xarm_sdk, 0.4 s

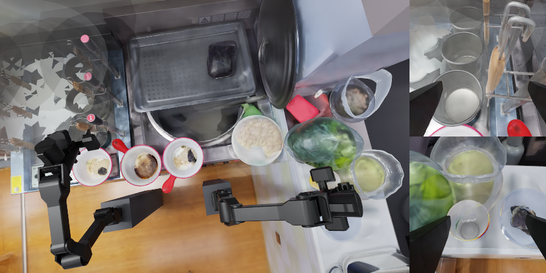R -2 -613 381, 0 -72 -69, -100 -3 3, 77. L 354 259 281, 77 3 -64, 3 -100 0, 85. Camera 128 -202 1146, 16 -3 -99, -16 -99 0
right.set_servo_cartesian([-2.0, -613.2, 380.9, 177.7, -46.4, -86.4])
right.set_gripper_position(759)
left.set_servo_cartesian([353.6, 259.3, 281.1, -179.7, -50.2, 1.6])
left.set_gripper_position(845)

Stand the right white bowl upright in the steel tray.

right.set_servo_cartesian([106.0, -553.3, 342.2, 185.5, -42.7, -73.8])
right.set_gripper_position(758)
left.set_servo_cartesian([353.7, 259.5, 280.8, -179.6, -50.2, 1.5])
